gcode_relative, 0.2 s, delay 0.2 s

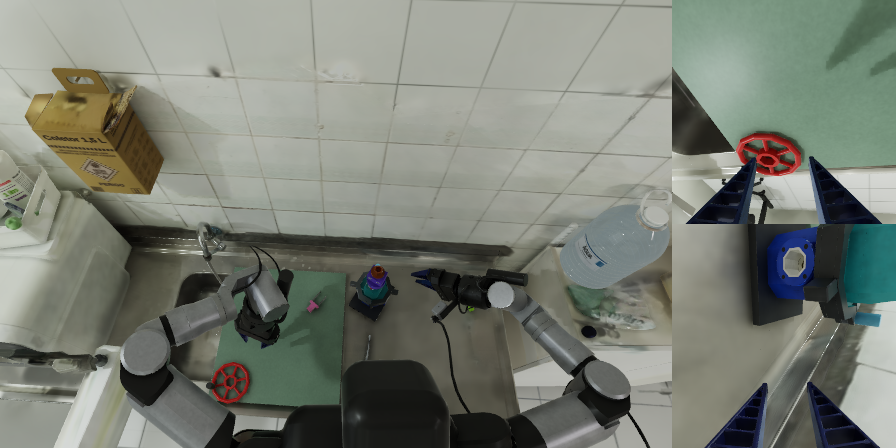R 454 -195 86, 36 72 -59, 30 51 81, 35. L 269 290 109, -17 24 -96, -36 -92 -16, 46. Camera 58 50 1170, 48 0 -88, -2 -100 -1

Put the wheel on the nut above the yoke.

T1 G91 G1 X0.0 Y0.0 Z0.0 A0.0 B0.0 C0.0 S34.9
T2 G91 G1 X-6.6 Y9.4 Z-4.9 A-0.3 B1.9 C0.8 S47.2
